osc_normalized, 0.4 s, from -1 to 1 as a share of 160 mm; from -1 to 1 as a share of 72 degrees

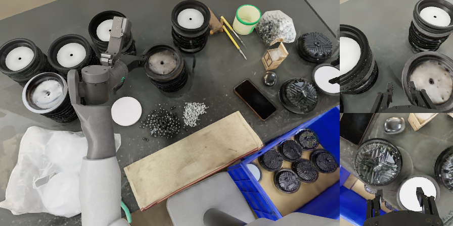R 376 -474 155, 19 20 -96, 73 -69 0, 63. L 686 91 175, 57 -54 -62, -63 -77 9, 30. Camera 267 159 790, 30 -12 -95, -41 -91 -1

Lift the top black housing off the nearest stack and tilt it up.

[0.000, 0.000, 0.000, 0.000, 0.000, 0.000, -0.71, 0.049, -0.055, 0.031, 0.068, -0.006, -0.007, 0.14]
